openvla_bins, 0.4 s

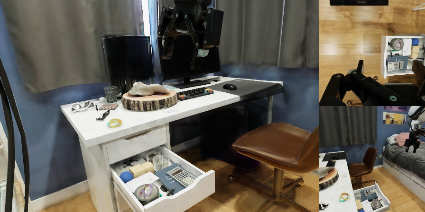R 41 -85 419, -15 92 35, -57 -37 73, 88. Camera 342, -8 -96 -28

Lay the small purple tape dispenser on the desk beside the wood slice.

147 173 234 143 138 122 255
